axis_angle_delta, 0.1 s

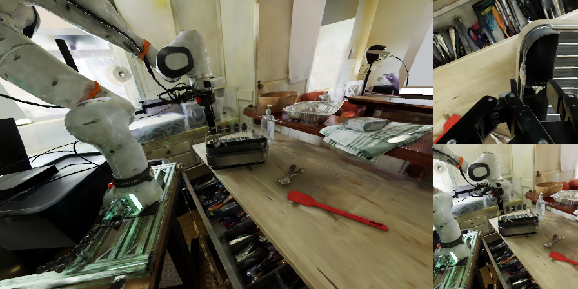R 315 122 249, 10 0 -100, 4 100 0, 35. Camera 291 -451 451, 5 90 -43, 99 -11 -11

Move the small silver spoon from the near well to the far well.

position: 0.3 -0.2 -3.9; rotation: -0.21 0.98 0.02 0.7
